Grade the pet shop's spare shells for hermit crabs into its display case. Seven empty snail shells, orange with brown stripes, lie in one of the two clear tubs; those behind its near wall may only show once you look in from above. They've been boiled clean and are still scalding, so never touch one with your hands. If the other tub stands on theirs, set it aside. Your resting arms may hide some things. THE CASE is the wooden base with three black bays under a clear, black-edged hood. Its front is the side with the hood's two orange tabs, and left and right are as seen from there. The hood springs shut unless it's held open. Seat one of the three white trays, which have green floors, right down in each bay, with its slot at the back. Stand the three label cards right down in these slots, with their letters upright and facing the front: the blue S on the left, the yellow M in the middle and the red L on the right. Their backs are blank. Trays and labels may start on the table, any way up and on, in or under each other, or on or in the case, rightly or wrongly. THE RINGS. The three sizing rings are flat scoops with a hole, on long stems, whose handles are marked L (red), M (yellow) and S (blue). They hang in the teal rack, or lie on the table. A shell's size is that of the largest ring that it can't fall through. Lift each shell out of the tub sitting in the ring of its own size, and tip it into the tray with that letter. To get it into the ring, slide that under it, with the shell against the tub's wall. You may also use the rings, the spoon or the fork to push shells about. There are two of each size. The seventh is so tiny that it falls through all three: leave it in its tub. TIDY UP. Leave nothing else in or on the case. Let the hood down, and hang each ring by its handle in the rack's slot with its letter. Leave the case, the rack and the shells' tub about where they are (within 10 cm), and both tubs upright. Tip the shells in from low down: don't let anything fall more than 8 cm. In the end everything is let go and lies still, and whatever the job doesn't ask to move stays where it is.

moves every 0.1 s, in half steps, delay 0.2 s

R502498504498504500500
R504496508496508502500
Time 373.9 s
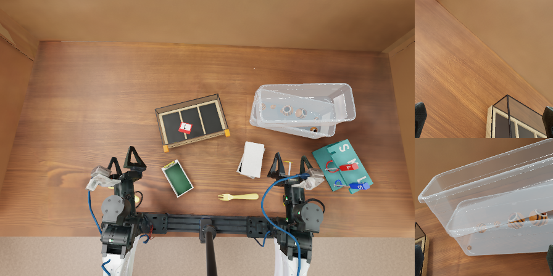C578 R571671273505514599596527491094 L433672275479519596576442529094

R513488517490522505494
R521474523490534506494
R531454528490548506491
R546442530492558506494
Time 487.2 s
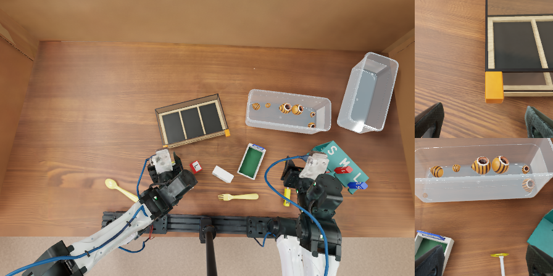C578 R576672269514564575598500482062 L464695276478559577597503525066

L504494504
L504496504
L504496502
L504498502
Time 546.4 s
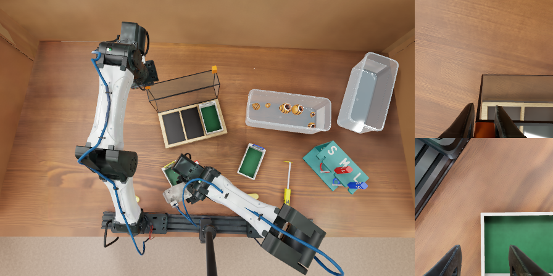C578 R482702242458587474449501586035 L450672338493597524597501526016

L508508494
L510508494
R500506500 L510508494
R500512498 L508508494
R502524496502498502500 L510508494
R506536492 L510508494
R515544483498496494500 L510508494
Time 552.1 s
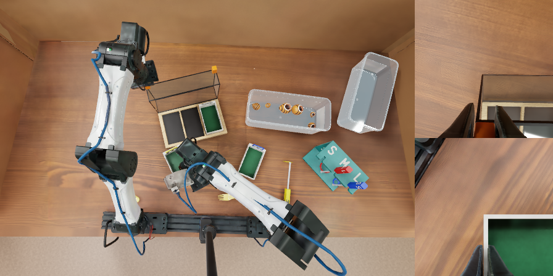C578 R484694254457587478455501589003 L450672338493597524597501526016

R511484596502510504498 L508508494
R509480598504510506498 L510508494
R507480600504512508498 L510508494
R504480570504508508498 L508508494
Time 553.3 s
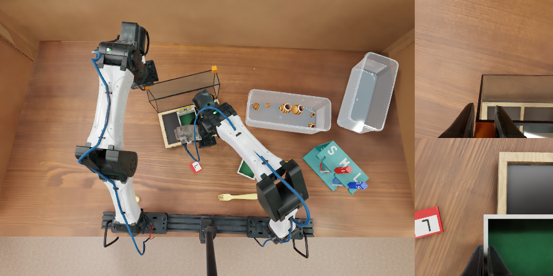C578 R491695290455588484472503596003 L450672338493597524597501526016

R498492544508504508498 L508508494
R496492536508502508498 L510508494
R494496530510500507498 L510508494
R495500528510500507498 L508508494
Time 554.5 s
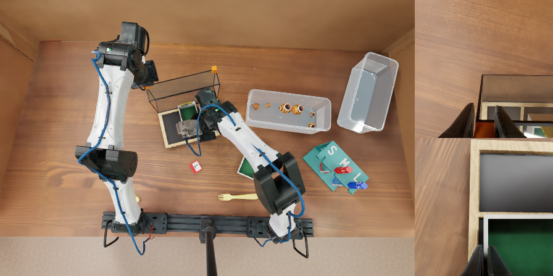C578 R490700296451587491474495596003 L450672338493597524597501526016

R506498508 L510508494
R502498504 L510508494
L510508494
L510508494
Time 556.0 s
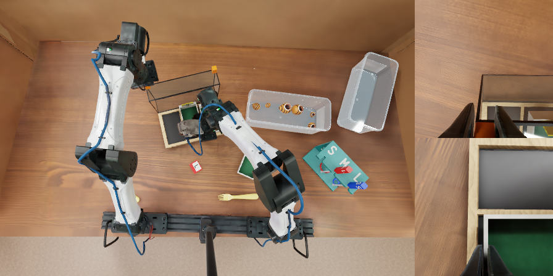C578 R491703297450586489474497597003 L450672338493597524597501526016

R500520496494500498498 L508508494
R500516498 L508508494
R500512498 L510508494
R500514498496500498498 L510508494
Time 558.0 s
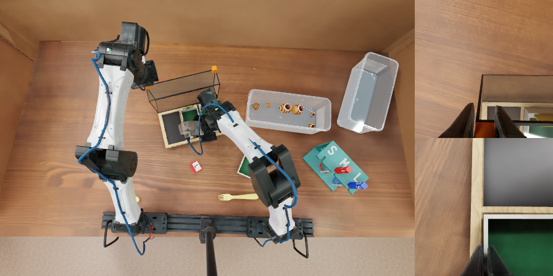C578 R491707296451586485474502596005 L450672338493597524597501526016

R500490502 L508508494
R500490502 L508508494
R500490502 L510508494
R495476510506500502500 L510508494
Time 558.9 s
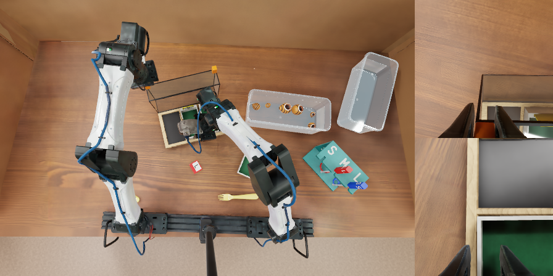C578 R490706297451586485475503597022 L450672338493597524597501526016

R556448455506520502505 L510506494
R570474450504526500505 L510508494
R577492448500530498500 L508508494
R556496465500522496500 L510508494
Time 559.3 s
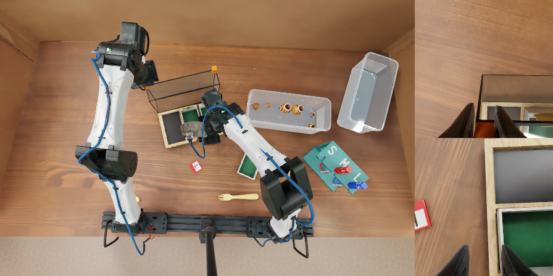C578 R495697291449585489480501598025 L450672338493597524597501526016

R554498465500522496500 L510508494
R560500461502524496500 L510508494
R573502448500526496500 L508508494
R558498463504522498500 L510508494
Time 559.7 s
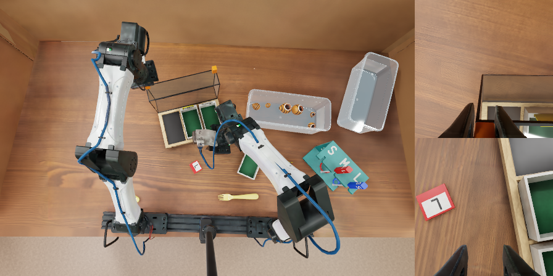C578 R506697283449586494494503600026 L450672338493597524597501526016

R556498463504522498506 L508508494
R564502457502524496506 L510508494
R574502450502528496500 L508508494
R553500469504522498500 L508508494
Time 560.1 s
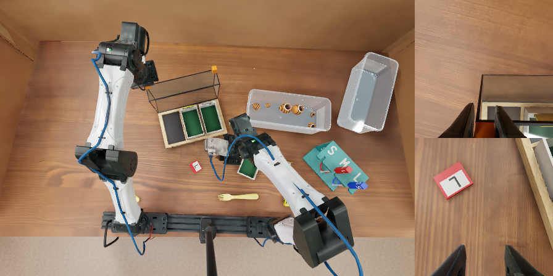C578 R514697276449586499504503600030 L450672338493597524597501526016

R552502467504522498500 L510508494
R560506461504524498500 L510508494
R573506448502528496500 L508508494
R550504467504520496500 L510508494
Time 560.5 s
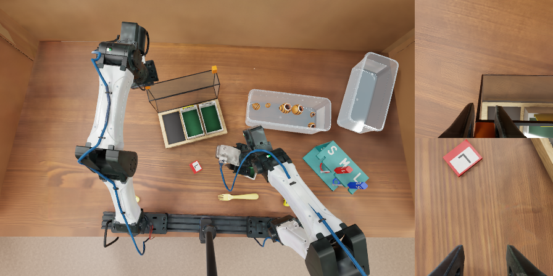C578 R523697270450586506516503599032 L450672338493597524597501526016

R548508466502518496506 L510508494
R550514461498518496506 L508508494
R552512459498518496500 L510508494
R544510466500514496500 L510508494
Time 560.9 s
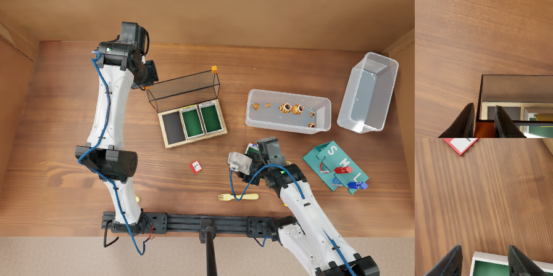C578 R531696264451586513528501596036 L450672338493597524597501526016

R537512470500512496500 L508508494
R529512477500508496500 L510508494
R519518481 L508508494
R515524485 L510508494
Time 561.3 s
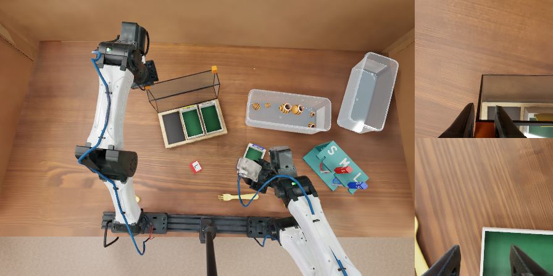C578 R538696259453586518537501593037 L450672338493597524597501526016

R513528485 L510508494
R511528489502500496500 L510508494
R512528491 L510508494
R512526491 L508508494
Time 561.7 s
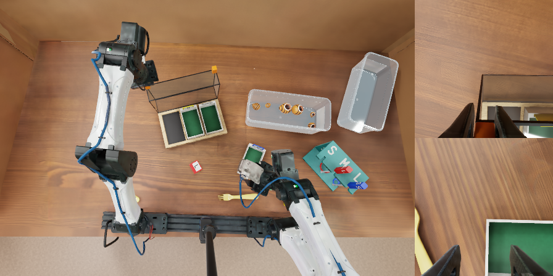C578 R539698258453587518538502592037 L450672338493597524597501526016

R510520494 L510508494
R508514494 L510508494
R508512494 L510508494
R506512496 L508508494
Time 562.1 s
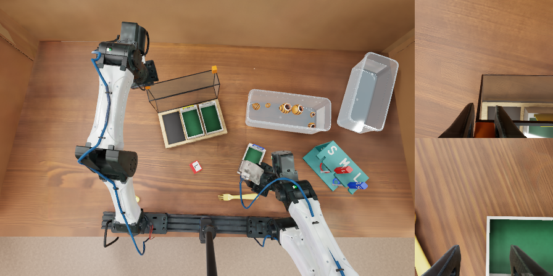C578 R540700257453587518539502592037 L450672338493597524597501526016

R506512496 L508508494
R506512494 L510508494
R506508496 L510508494
R504504500 L508506494
L510508494
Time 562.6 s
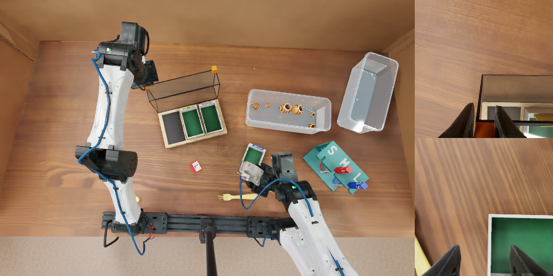C578 R540701257454587517538502592037 L450672338493597524597501526016

L508508494
L508508494
L510508494
L510508494
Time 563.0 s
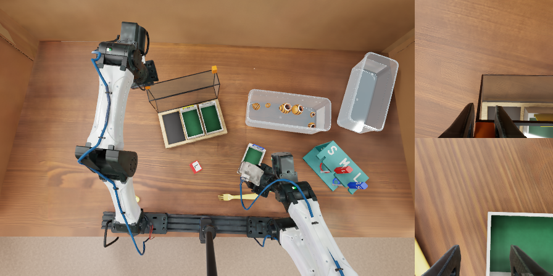C578 R541702257455587518538500593037 L450672338493597524597501526016

R496510498498500500500 L510508494
R494518494496500500500 L508508494
R492530494 L510508494
R494536496494502500500 L510508494
R494532496494504500500 L508508494
R494526492494504500500 L508508494
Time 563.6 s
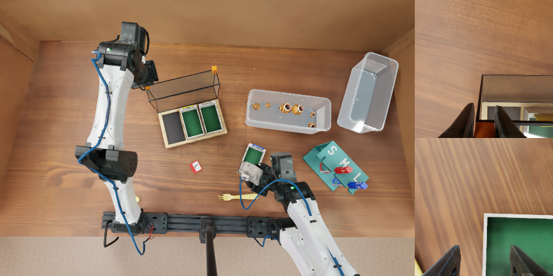C578 R540704258455587520538498593037 L450672338493597524597501526016

R494522492494502500500 L508508494
R496522492492502500500 L510508494
R496522492492502500500 L508508494
R498520496496504500500 L510508494
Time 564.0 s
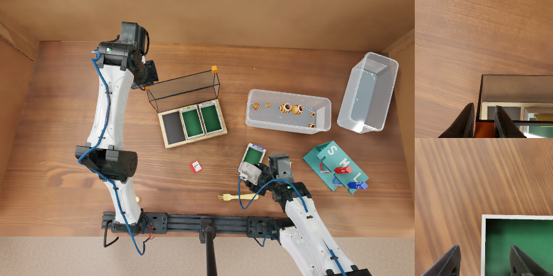C578 R540708258455587521539498592037 L450672338493597524597501526016

R500516500500506502500 L510508494
R500512498 L508508494
R500508496494504500500 L508508494
R498504496494502500500 L510508494
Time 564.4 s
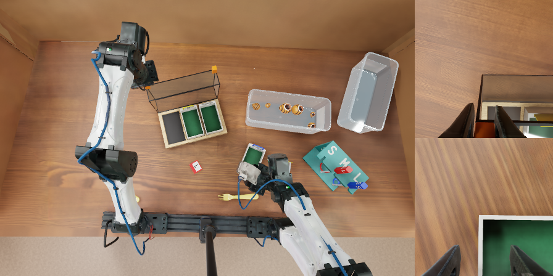C578 R540711258455586523539497592037 L450672338493597524597501526016

R498502498 L508508494
L508508494
L510508494
L510508494
L508508494
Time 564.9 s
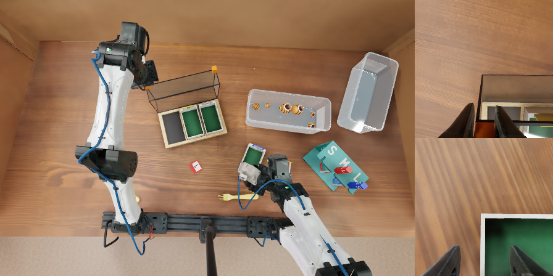C578 R540711258455587522540498592037 L450672338493597524597501526016

L508508494
R500496502 L508508494
R498496504 L510508494
R498496506 L510508494
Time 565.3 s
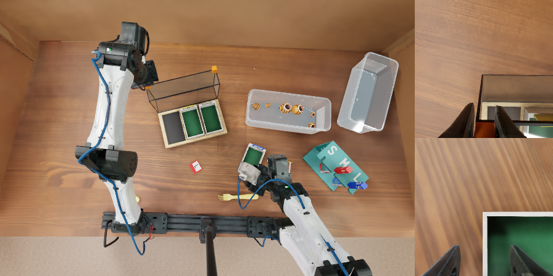C578 R540712258455587521541499591037 L450672338493597524597501526016

R498496506 L508508494
R498496504 L508508494
L510508494
R500498502502500500463 L508508494
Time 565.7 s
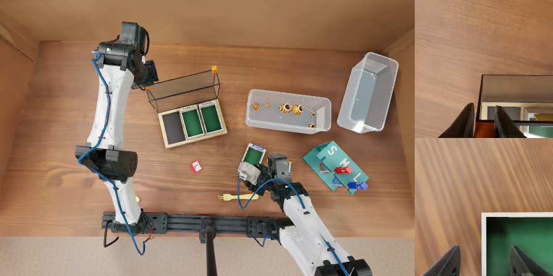C578 R540711258455587521541499591037 L450672338493597524597501526016

R500498502502500500463 L510508494
R500498502502500500486 L510508494
L508508494
L510508494
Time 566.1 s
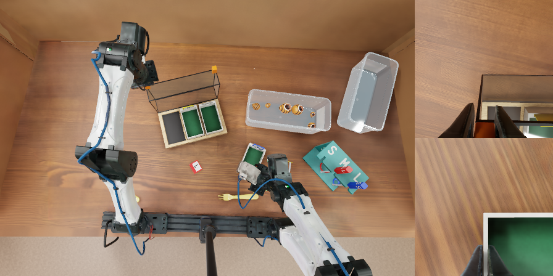C578 R540711258455587521541499591003 L450672338493597524597501526016

L510508494
L508508494
L508508494
L510508494
L510508494
L510508494
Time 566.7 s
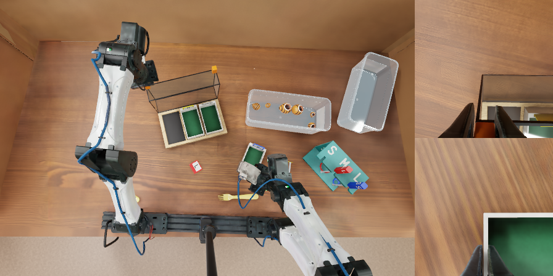C578 R540711258455587521541499591003 L450672338493597524597501526016

L508508494
L508508494
L508508494
L510508494
L510508494
L510508494
L508508494
L508508494
R499482510502500502498 L510508494
R497462520506500502498 L510508494
R497434516 L510508494
R496416508504500502498 L510508494
R481408511502494500498 L508508494
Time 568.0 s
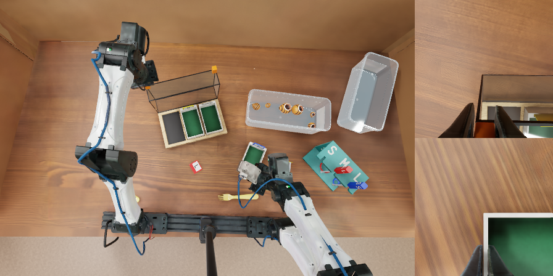C578 R540707259455587522541498591003 L450672338493597524597501526016

R463406518500490500498 L510508494
R434416531498482500498 L510508494
R416428538496480500498 L508508494
R414458538494480498498 L508508494
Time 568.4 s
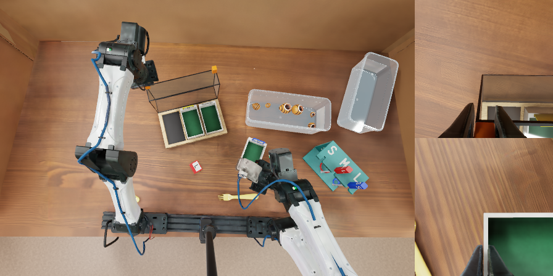C578 R534691261453586520534496594003 L450672338493597524597501526016

R422476534494482498498 L510508494
R428488534494484496498 L510508494
R451494525494490498498 L508508494
R449496527496490498498 L508508494
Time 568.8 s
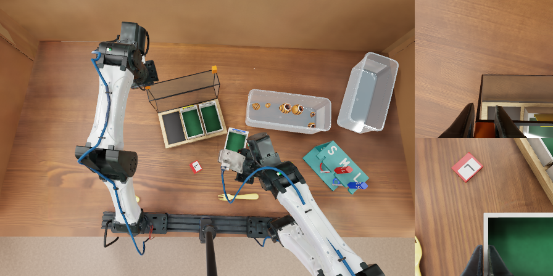C578 R521685267451586513522498598003 L450672338493597524597501526016

R441500531496486498498 L510508494
R424502536496480498498 L508508494
R443504527498486498498 L508508494
R443504525498484500498 L510508494
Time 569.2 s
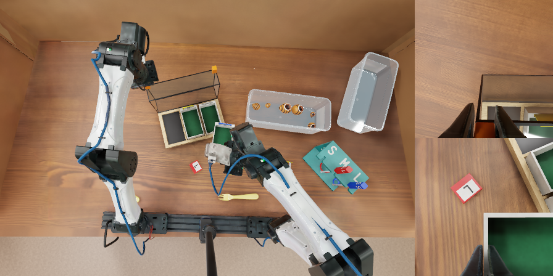C578 R510684273451587507513499599003 L450672338493597524597501526016

R435502529498480500498 L510508494
R422502536498476500498 L508508494
R441506521496480500498 L510508494
R441506521496480500498 L510508494
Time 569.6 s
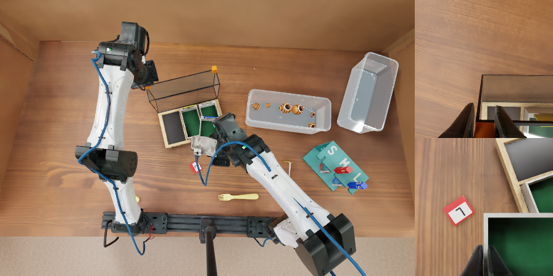C578 R501684278451587504506499600003 L450672338493597524597501526016

R435504523496478500498 L508508494
R419506530498472502498 L508508494
R439508519496478500498 L510508494
R439508519496478500498 L510508494
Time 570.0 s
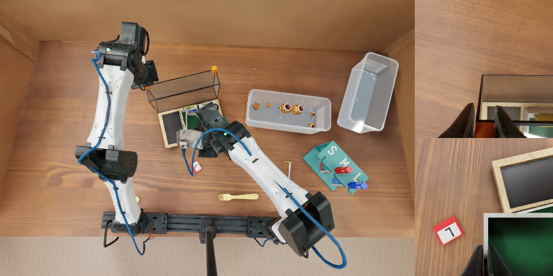C578 R491684283452587499496499600003 L450672338493597524597501526016

R433508523496476500498 L508508494
R419510530498472502498 L508508494
R441514517496478502498 L510508494
R460536508498484504498 L510508494
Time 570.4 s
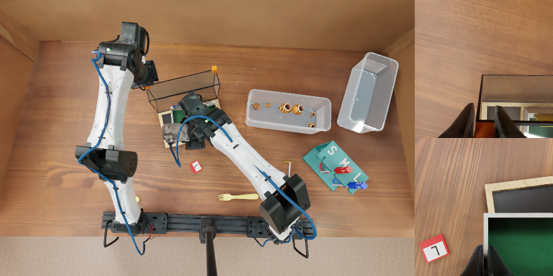C578 R480683288453588493485500599003 L450672338493597524597500526016

R474546503498488504498 L510508494
R478556503498490502498 L508508494
R484562497494492500498 L508508494
R488556495494492500498 L510508494
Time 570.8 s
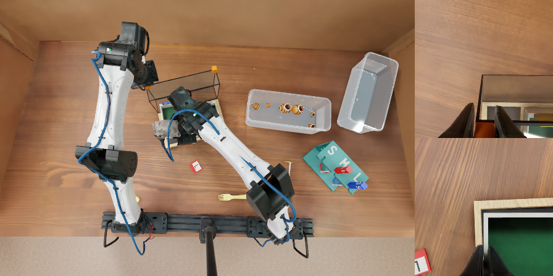C578 R474686292452587492479497598003 L450672338493597524597500526016

R494554490494494500498 L510508494
R497554486494494500498 L508508494
R501554484492494498498 L508508494
R501550482492494498498 L510508494
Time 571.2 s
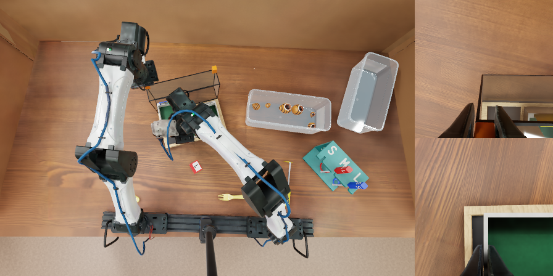C578 R471691294449586494477494597003 L450672338493597524597500526016

R501550484494496500498 L510508494
R501552484494496498498 L508508494
R503544482492496496498 L508508494
R501532484492496498498 L510508494
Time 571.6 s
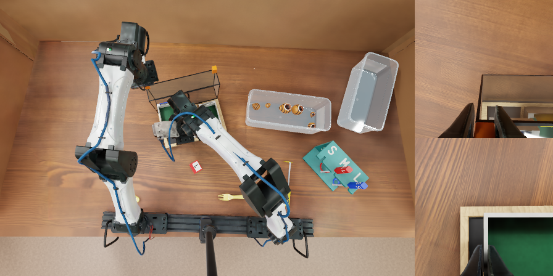C578 R471695294449586494477492597003 L450672338493597524597500526016

R503532484492496498498 L508508494
R503532484492496498498 L510508494
R503530484492496496498 L510508494
R503528486492496498498 L510508494
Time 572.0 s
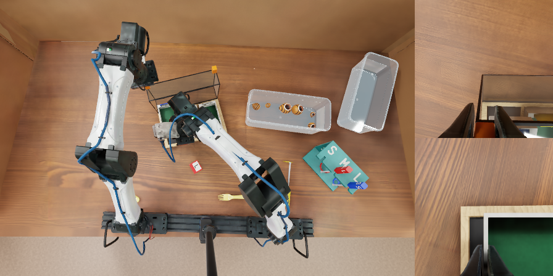C578 R471695294449586495477492597003 L450672338493597524597500526016

R503526488492496498498 L510508494
R501522490494498498498 L510508494
R502512494 L508508494
L510508494
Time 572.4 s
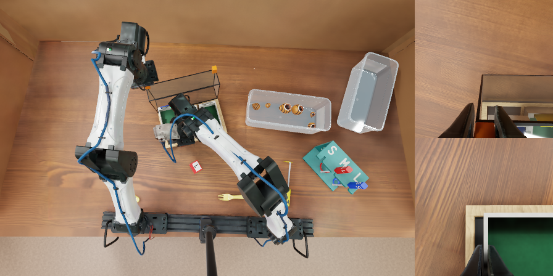C578 R471698292449586492476495597003 L450672338493597524597500526016

L510508494
R498496502 L510506494
L510508494
L510506494
L510508494
L508506494
L510508494
L510508494
L510508494
R500512500498500498498 L508508494
R502528498496500496498 L508508494
R502528498496500496498 L510508494
R502534498494500494498 L510508494
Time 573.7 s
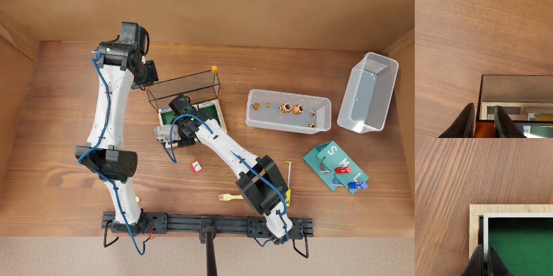C578 R471700291450586490475496597003 L450672338493597524597500526016

R502532496494500494498 L508506494
R502530498496500496498 L508508494
R502524498496500496498 L510508494
R502522498 L510506494
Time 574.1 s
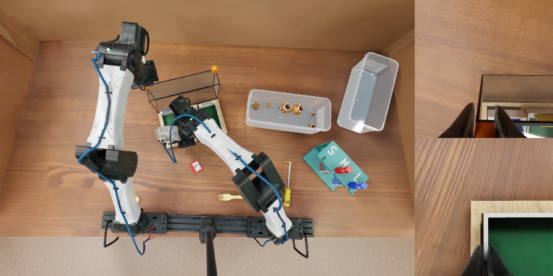C578 R472705291452587487475500597003 L450672338493597524597500526016

R504524498496500496498 L508508494
R504522496 L510508494
R504512498 L510508494
R502504498 L510508494
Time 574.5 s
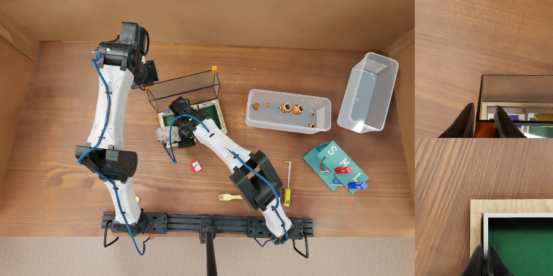C578 R472707291452587487475501597003 L450672338493597524597500526016

L510508494
L508508494
L508508494
L510508494
L508508494
L510506494
L508506494
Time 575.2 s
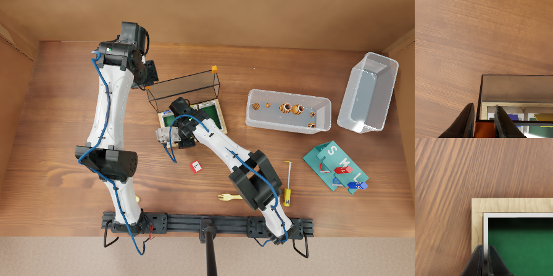C578 R472707291453587486475501597003 L450672338493597524597500526016

L510508494
L510506494
L510508494
L510508494
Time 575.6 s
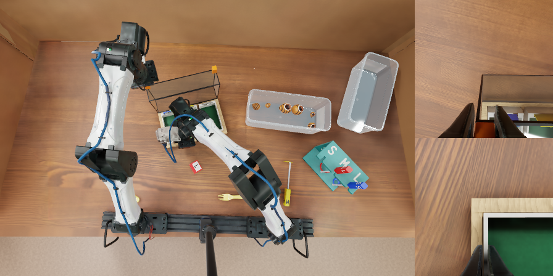C578 R472707291453587486475502597003 L450672338493597524597500526016

L510506494
L510508494
R500500502502500500520 L510506494
R500500502502500500520 L508508494
R502500500500500500514 L510508494
L510508494
L508506494
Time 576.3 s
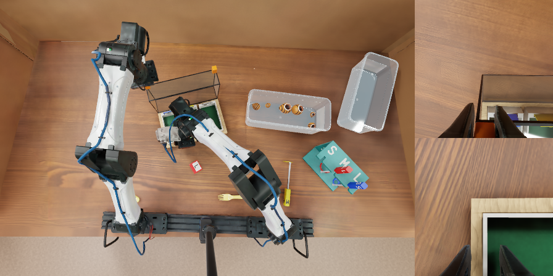C578 R472707291453587486475502597021 L450672338493597524597500526016

L510508494
R494484506502500502500 L510508494
R489466515506500506500 L510508494
R489442515506500506500 L510508494
R494426508 L508508494
R502414500502500502500 L510506494
R504404496502500502500 L510506494
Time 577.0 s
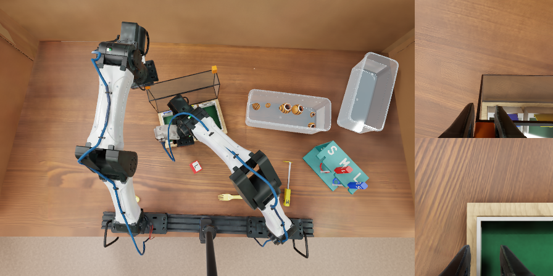C578 R471703292453587486475502597022 L450672338493597524597500526016

R502418500492522500500 L510508494
R496434506486544499500 L510508494
R494450506466582494500 L510508494
R498458504449610487500 L510506494
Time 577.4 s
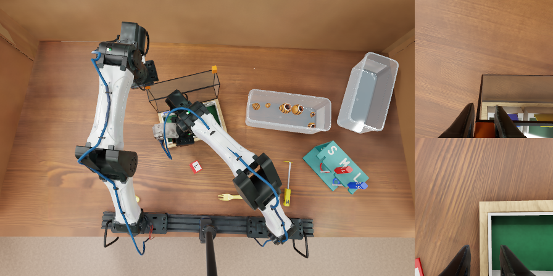C578 R472697290455588483479508597022 L450672338493597524597500526016

R498458504437628483500 L510508494
R498458504433638481500 L510506494
R496458506431642481500 L510508494
R496460504431644481500 L508508494
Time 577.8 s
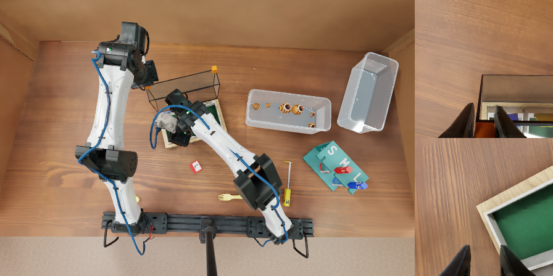C578 R472696290456588483528531591022 L450672338493597524597500526016

R496460504429646480500 L508508494
R498462504429646480500 L510508494
R498460504429646480500 L510508494
R498462504429646480500 L510508494
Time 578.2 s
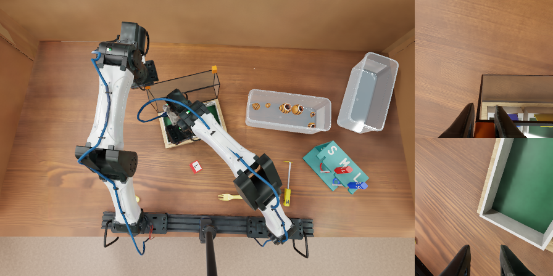C578 R472695290456588483580547537022 L450672338493597524597500526016

R498462504439628483500 L510508494
R496462506447610487500 L508508494
R506466496463578490500 L510508492
R513470489478554495500 L510508494
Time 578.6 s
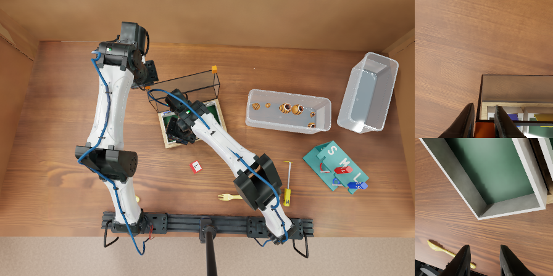C578 R472695290456588483584534458022 L450672338493597524597500526016

R534480468482542493516 L508508494
R552490451482538491516 L508508494
R548490458486532493508 L510508494
R550494457486532493514 L510508494
